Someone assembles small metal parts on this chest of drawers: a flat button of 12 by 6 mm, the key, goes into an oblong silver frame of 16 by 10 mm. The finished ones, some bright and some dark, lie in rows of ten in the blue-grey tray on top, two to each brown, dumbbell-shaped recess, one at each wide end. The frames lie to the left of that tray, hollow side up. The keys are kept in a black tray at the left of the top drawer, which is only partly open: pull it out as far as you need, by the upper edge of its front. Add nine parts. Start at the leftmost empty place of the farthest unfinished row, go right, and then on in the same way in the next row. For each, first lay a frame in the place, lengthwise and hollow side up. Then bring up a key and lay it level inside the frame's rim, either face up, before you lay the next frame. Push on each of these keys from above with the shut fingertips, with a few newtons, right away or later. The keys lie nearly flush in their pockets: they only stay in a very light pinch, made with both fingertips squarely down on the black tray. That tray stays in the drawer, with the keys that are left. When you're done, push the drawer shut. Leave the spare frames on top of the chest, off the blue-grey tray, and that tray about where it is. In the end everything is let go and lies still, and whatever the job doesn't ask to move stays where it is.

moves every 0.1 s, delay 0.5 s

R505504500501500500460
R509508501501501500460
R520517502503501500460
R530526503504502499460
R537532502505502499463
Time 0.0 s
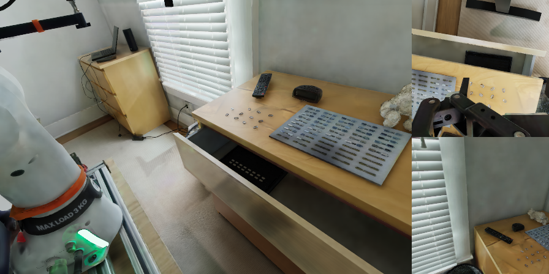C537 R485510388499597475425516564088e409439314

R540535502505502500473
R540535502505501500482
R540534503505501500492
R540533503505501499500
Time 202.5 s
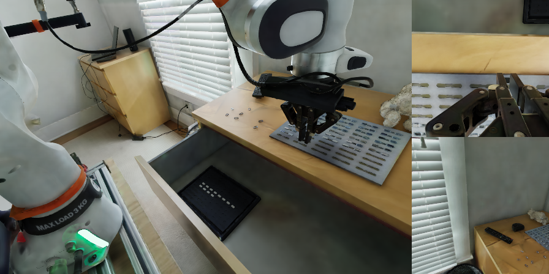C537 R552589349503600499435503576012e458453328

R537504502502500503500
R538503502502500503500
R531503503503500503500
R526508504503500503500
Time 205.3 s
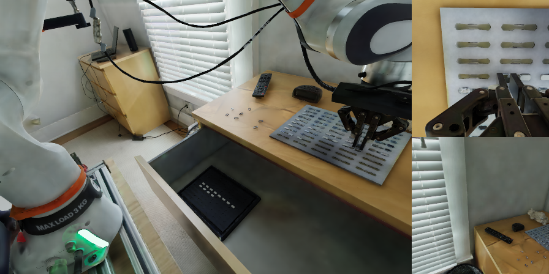C537 R582597347499600500435500576012e479474329

R500503500
R500505500
R500506500
R501505500
R502503500
R502501500
R503500500
R502500500
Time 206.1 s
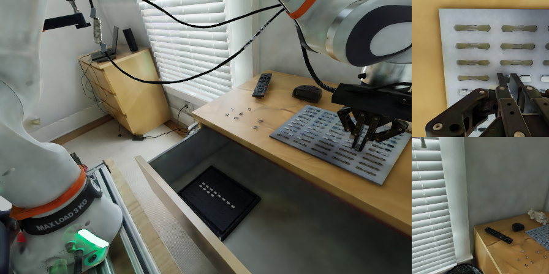C537 R581598347499600500435499576012e480474329

R502500500
hold
hold
hold
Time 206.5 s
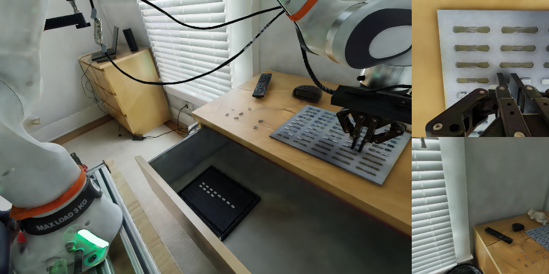C537 R581599347499600500435499576012e480475329

hold
hold
hold
hold
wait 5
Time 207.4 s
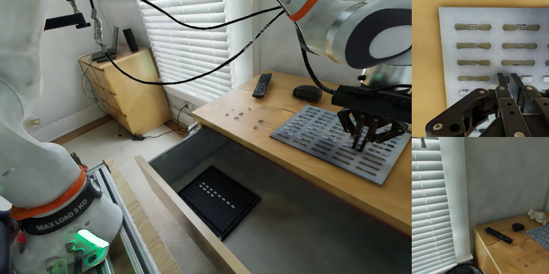C537 R582599347500600500435500576012e480475329

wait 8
R498499499
hold
hold
hold
hold
R499498499
R499498499
R499498499
hold
hold
hold
hold
hold
hold
hold
R501501501
R501501501
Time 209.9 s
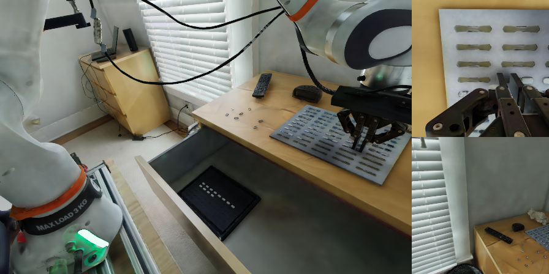C537 R581599346500600500435500576012e480474329

R501501501
R501501501
R501501501
R501501501
R501501501
R501501501
R501501501
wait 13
R502500500
R502500500
hold
hold
hold
hold
hold
R500500500500500500507
R500500500500500500507
